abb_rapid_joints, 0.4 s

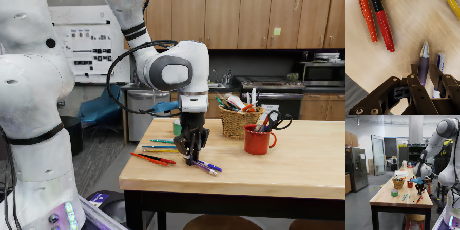R joints -47 -6 25 -160 8 156 69, 346 -156 15, -1 0 -100, 99 -16 -1, 22. Camera -199 -513 337, 76 60 -27, 62 -79 -1
MoveAbsJ [-47.3,-6.2,24.9,-159.8,8.0,155.6,69.2], vmax, fine, tool0;
g_MoveTo 22.0;

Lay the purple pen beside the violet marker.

MoveAbsJ [-45.7,-16.4,23.4,-158.5,12.3,144.5,65.5], vmax, fine, tool0;
g_MoveTo 41.7;
